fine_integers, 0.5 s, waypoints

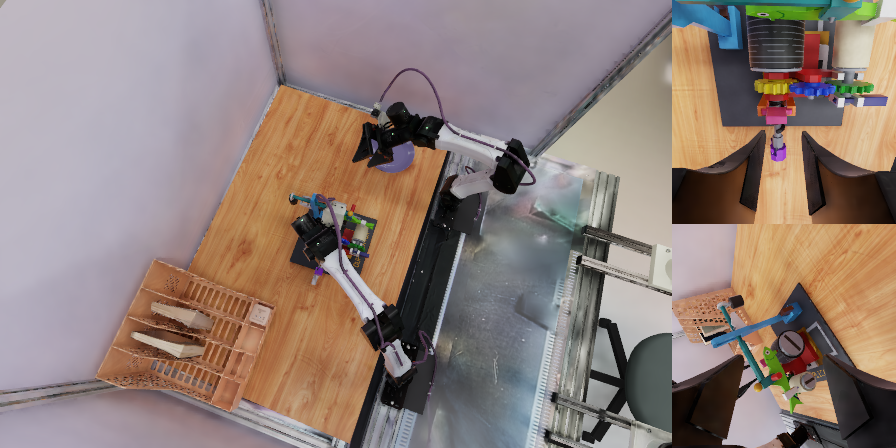R 327 -271 197, 74 31 -59, -48 -37 -79, 83. L 343 20 165, -1 -49 -87, -100 -3 2, 33. Camera 214 303 1349, 10 -28 -95, -94 -34 0
32712,-27115,19745,-20146,11254,-7258,8337,34272,1973,16527,19598,-18989,4865,3263

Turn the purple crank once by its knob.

32718,-27119,19747,-20126,11260,-7250,8404,34630,1922,17538,19498,-19041,5263,3141
